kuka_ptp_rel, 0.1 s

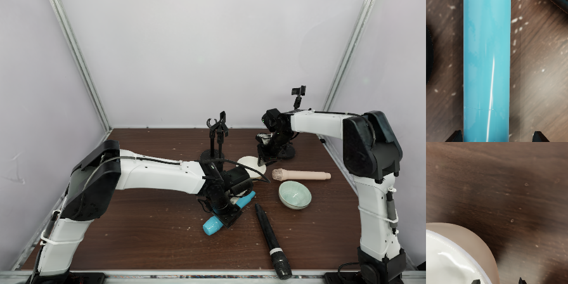R joints 23 122 96 -52 -10 10, 414 -201 60, 14 23 -96, 25 -95 -19, 30. L joints -68 126 95 -43 -6 -19, 197 -41 31, 19 -22 -96, -75 -67 0, 57. Camera -172 6 645, 78 0 -63, 0 -100 0

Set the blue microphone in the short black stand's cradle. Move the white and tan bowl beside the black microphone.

R: GRIP(25.5)
L: PTP_REL {A1 -0.04, A2 -0.09, A3 -0.31, A4 0.22, A5 0.00, A6 -0.03}
L: GRIP(51.9)
